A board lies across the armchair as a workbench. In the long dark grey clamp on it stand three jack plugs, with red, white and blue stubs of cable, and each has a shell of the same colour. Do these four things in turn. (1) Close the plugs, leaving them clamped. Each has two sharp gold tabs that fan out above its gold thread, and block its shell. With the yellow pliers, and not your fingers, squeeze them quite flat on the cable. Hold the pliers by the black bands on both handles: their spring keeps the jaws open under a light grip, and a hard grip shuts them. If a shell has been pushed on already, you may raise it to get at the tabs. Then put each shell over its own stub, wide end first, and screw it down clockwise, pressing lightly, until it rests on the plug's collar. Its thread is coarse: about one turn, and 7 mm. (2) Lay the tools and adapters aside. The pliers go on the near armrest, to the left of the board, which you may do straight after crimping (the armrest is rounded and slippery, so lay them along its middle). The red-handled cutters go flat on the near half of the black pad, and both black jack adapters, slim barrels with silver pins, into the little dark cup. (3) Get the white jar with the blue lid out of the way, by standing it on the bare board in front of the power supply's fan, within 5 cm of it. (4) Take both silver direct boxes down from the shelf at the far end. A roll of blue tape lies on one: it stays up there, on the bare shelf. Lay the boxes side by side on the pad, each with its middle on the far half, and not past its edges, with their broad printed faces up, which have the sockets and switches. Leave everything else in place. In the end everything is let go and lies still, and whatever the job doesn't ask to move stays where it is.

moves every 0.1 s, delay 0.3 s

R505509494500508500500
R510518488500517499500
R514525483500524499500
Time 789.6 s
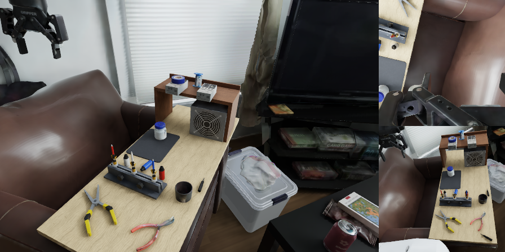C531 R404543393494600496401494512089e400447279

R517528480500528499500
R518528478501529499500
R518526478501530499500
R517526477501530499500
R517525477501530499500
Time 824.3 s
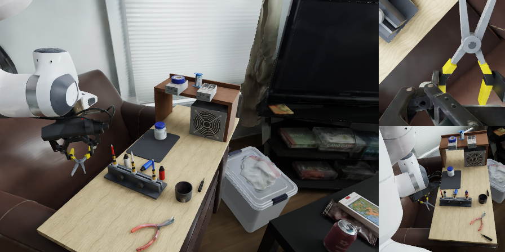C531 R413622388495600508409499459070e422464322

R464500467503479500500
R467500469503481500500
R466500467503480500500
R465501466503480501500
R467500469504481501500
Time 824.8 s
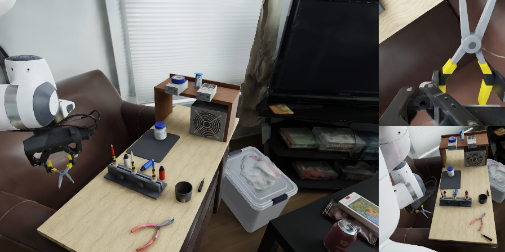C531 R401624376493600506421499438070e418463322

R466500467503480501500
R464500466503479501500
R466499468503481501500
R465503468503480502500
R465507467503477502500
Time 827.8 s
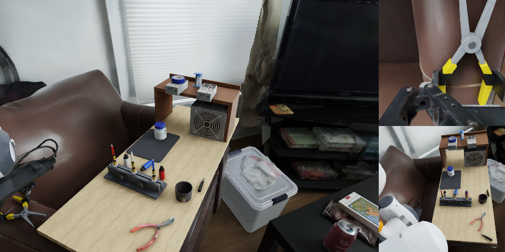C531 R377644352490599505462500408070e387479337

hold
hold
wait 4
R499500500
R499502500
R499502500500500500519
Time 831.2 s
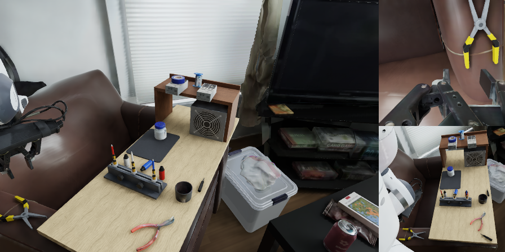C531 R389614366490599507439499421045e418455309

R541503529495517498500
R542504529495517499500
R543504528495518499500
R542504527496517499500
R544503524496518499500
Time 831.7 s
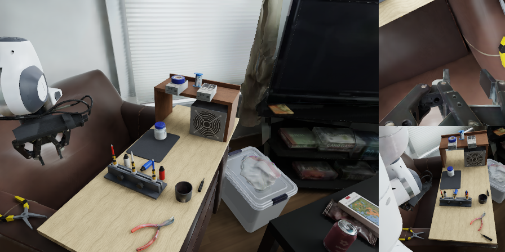C531 R403613378493599508424500435045e423457310

R546502522495518499500
R544501519495517499500
R543501516495519499500
R543500513495522499500
R540500509495525499500
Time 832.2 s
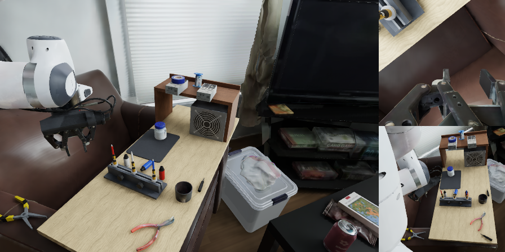C531 R417614388494600507411498454045e428460313

R538499506495526498500
R535499504495526498500
R533498503494526498500
R533498502494526499500
R533497501494526499500
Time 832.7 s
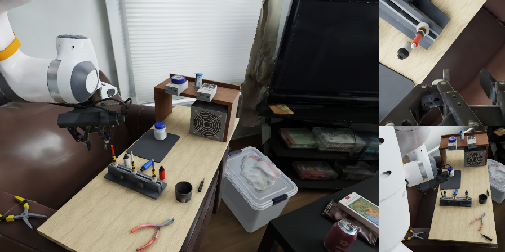C531 R431614393497600507401498484045e431462314

R532497500495524499500
R530498498495522499500
R525498497495519499500
R517498497495512499500
R514498497496510499500
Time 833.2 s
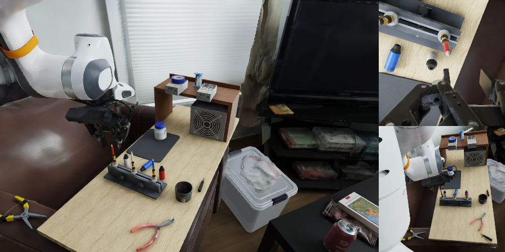C531 R442614394498600505401497516045e432463315

R513497496496509499500
R514497495496509499500
R515497495495509499500
R515497495495508499500
R515497496496508499500
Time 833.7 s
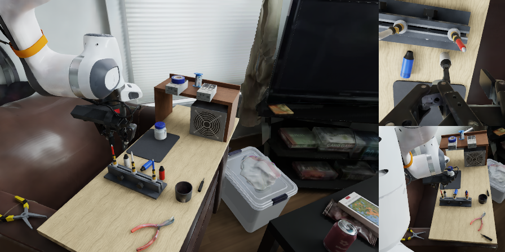C531 R446614394499600504405498531045e433463316

R512497496496506499500
R509498495496504499500
R506498495496502500500
R505498495496501500500
R505498496496501500500
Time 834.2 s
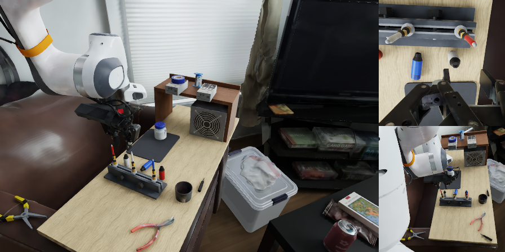C531 R450613394500600503408499539045e433463316

R505498496496500499500
R504497497
R503498498
R502499498
R501499498
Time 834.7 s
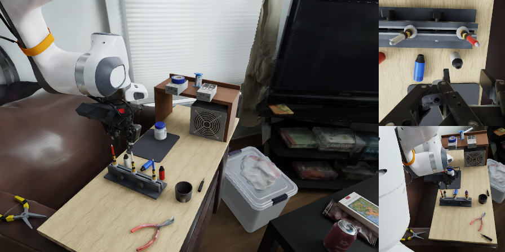C531 R450613394500600501408500540045e433463316

hold
hold
hold
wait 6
R501511499
R501520499
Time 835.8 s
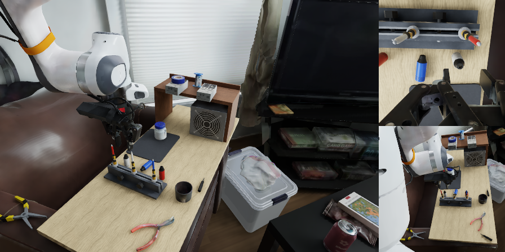C531 R451613393500600500408500540045e432464316

R500528499
R498526502
R497526505502500502500
R498524508503501502500
R499522509503501501500
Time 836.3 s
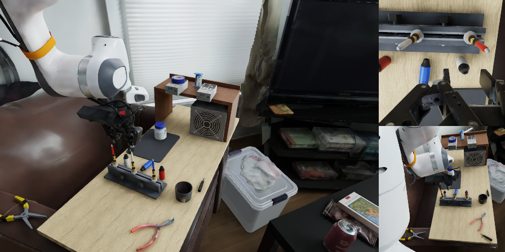C531 R451617391502600497408503539045e433465318

R500521510503500501500
R500520510503500501500
R500519510503500501500
R500518509503500501500
R499518509503500501500
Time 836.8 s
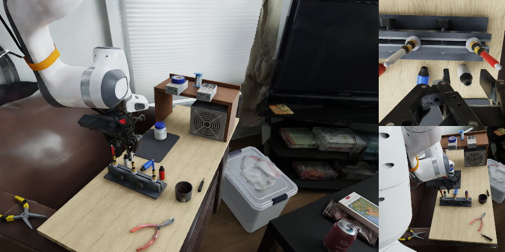C531 R451622391501600497408502540045e435468321

R499515509503500501500
R499512509503500501500
R499510509503500501500
R500508509503500501500
R500507507
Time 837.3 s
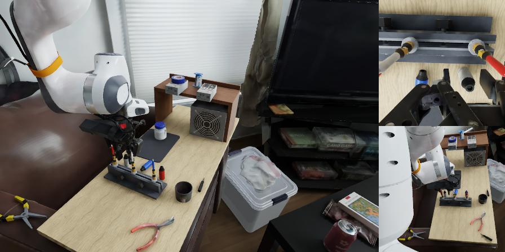C531 R451626391501600497408502539045e436470323

R500505505
R500503503
hold
hold
hold
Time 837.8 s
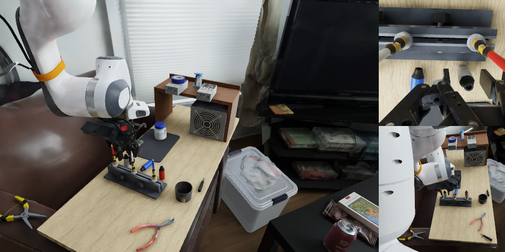C531 R451628393500600500408500540045e437472324

R500498499
R500498498
R500498498
R500498498
R500498498
R500498498
R500498498
R500498498500500500460
R500498498500500500460
R500498498500500500460
R500499498500500500467
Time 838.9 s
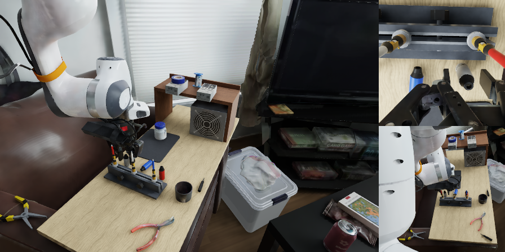C531 R451628393500600500408500540044e437472325

R500499498499500500477
R500499498499500500480
R500499499500500500480
R500499499500500500480
hold
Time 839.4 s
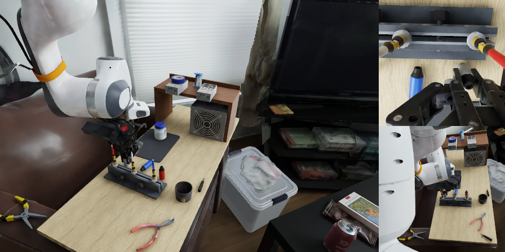C531 R451628393500600500408500540020e437472324

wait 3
R500477500
R500453500
R499431499
R499418496
R500421489498497501490
R501430483498494501490
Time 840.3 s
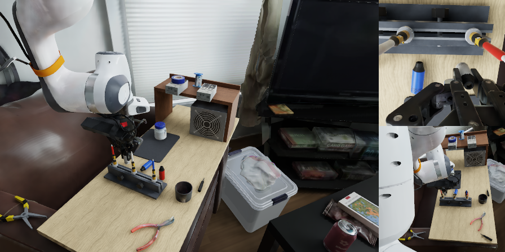C531 R452620395501600501408500540020e435467319

R501452481498486501490
R500472481498480501490
R499486483499476502490
R499493486499474503490
R500495487499473503490
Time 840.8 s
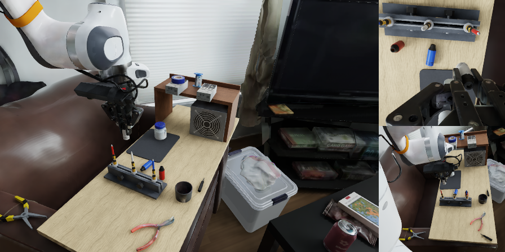C531 R454595391503600501405503530020e426456305

R502495488499472503490
R502494488499472503490
R503494488500472503490
R503493487500472503490
R503493487500472502490
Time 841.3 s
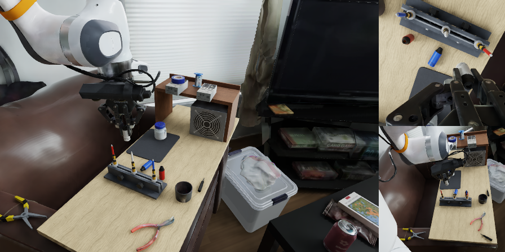C531 R457594385502600500400502496020e423453301

R503493487500472502490
R503493488500472502490
R503493488500472502490
R503494489500473502490
R501494493500480502490
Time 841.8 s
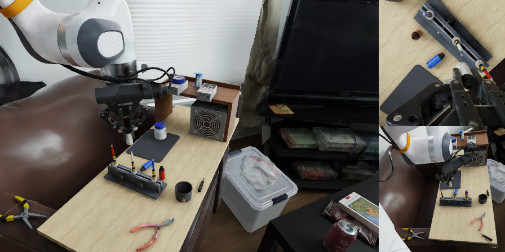C531 R460593379502600499408502461020e422452298

R499498496501486502490
R497501499501490502490
R497504500501491502490
R498506502501492502490
R499507503502492502490
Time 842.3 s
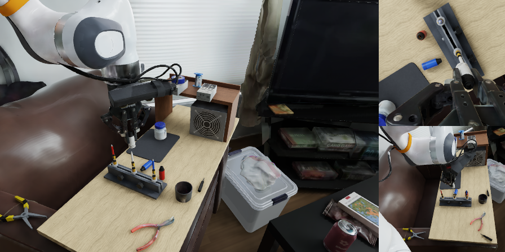C531 R462593375502600499420501441020e420451296

R500506505502493502490
R501505507503495502490
R500504509503496502490
R500504510503498501490
R499503511503498501490
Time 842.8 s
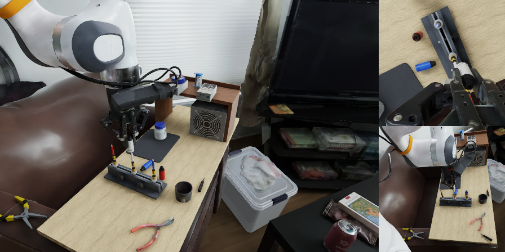C531 R462594372501600497425499434020e421451296

R499503511503498501490
R499503509502499502490
R500502507
R501501506
R501500505
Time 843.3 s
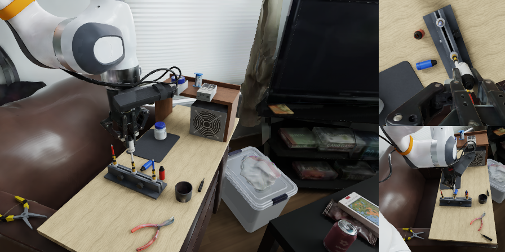C531 R461595374501600499427500432020e421451296

R500499503
R499499501
hold
hold
hold
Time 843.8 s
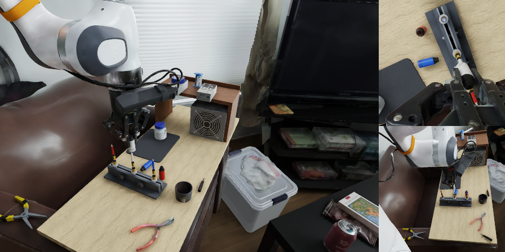C531 R462596375500600500427500432020e423452297

hold
hold
hold
hold
hold
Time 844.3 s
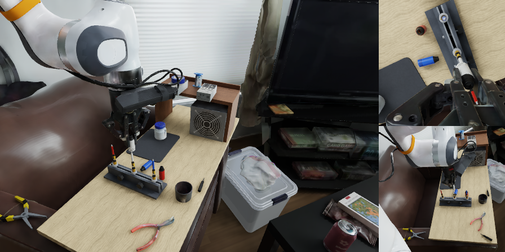C531 R461596375500600500427500432020e423452297

hold
R499499499
R498499500
R498502499
R499505499
R499505499
R499508499
R499511499
R499511499
R500509500
R502507500
R503506501
R503505501
R503505501
R502505502
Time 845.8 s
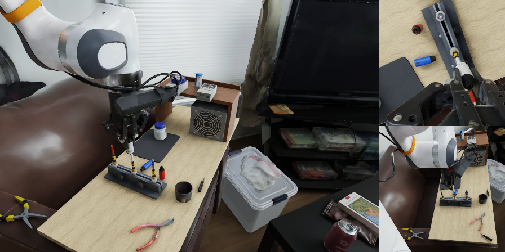C531 R460597375498600500427498432020e425452297

R501504502
R500502502
R499501502
hold
hold
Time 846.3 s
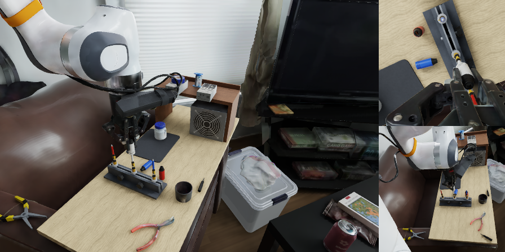C531 R461598375500600500427499432020e425453298

hold
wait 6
R501507499
R501516499
R500524499
R497531499
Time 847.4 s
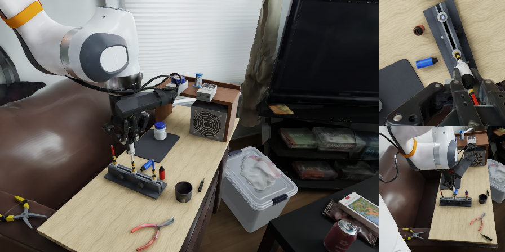C531 R461599375500600500427500432020e427453299

R498534500
R498534500
R498526501
R498522501
R500519501
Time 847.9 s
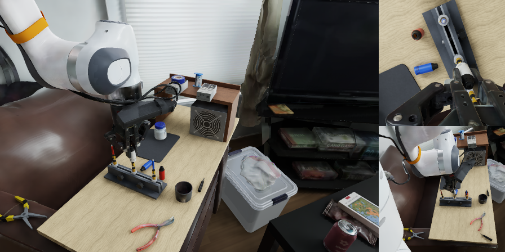C531 R462607374501600500427501432020e431456302

R500519500
R500519499
R500517499
R500513499
R500510499
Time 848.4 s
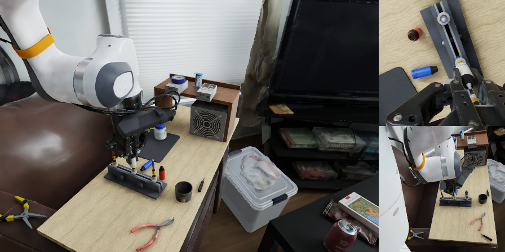C531 R461612375501600500427501432020e435459305

R500508499500508501490
R500507499500515501490
R500507499500529501490
R501506499500539501490
R501507499500552501490
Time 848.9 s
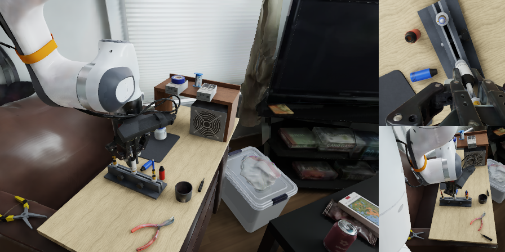C531 R461614375501600500423501436020e436460306

R501507499500561502490
R501507499501566502490
R501507499501568501490
R501507498501569501490
R501507498501569501490
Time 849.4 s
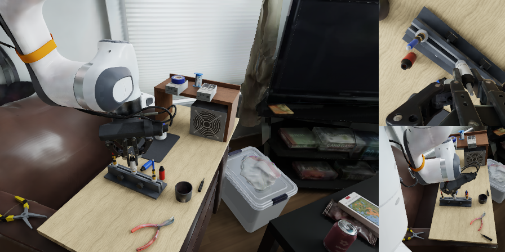C531 R462614375501600499400501494020e433460309

R501506498501570501490
R501506498501570501490
R501506497501570501490
R500506497501570501490e485503513
R500506497501570500490e484503514
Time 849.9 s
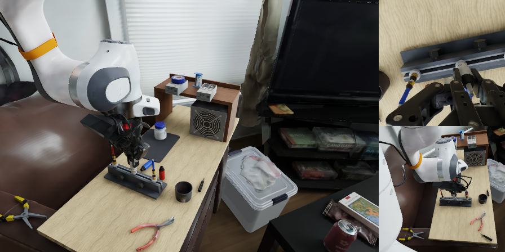C531 R462614375501600499432501573020e428459312

R500506497501569500490
R499506497501569500490
R499506497501569500490
R499506497501570500490
R499506497501570500490
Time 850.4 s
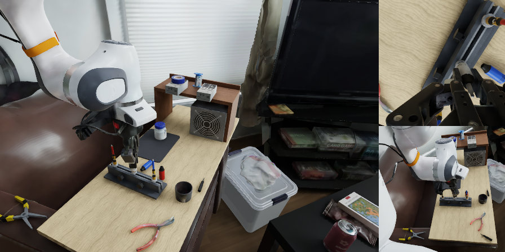C531 R462615374500600499514501599020e423460315

R498506497501570501490
R498506498500570501490
R498506498500570501490
R498506498500570501490
R498506499500561501490
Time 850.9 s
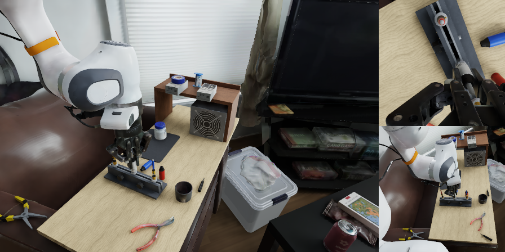C531 R462615374501600500586499551020e418460318

R498506499499552502490
R499505499499534502490
R499505499499519502490
R499505498499510502490
R499505498499506503490
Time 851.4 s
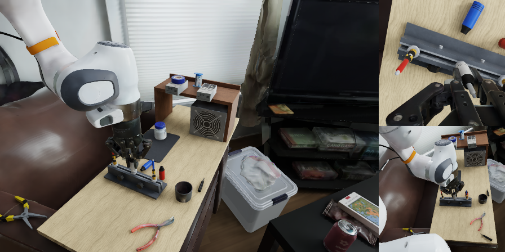C531 R461615374502600501598498482019e413461319

R499505498499504503490
R499505498499503503490
R499505498499502502490
R499505498e497504506
R499505498
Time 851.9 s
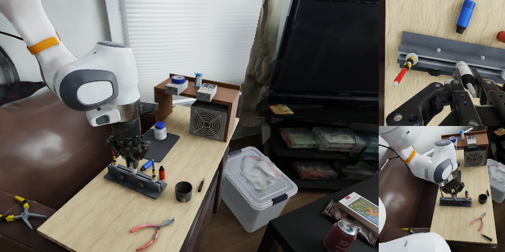C531 R461615374501600501597499474019e413461320

R499505498
R499505498
R499505498
R499505498
R499505498499498500520
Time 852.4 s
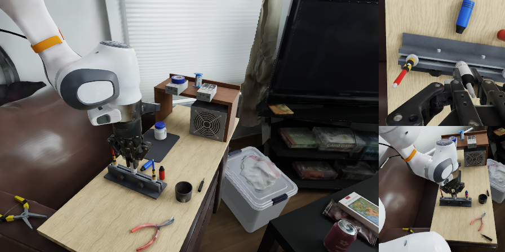C531 R461615374500600501596500472019e412461320

R499505498499498500520
R499505498499498500520
R499503500499498500514
R499499503500498500505
R498496504
